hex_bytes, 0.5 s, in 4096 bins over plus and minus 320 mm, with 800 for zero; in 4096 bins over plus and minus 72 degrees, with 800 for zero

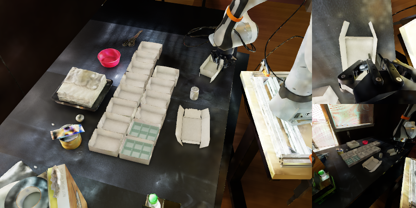R 334 885 1007, 0 100 3, 84 1 -54, 23. Camera 916, 0 76 65, 100 0 0

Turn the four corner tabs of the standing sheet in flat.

7C87CE7428007FB9C4758
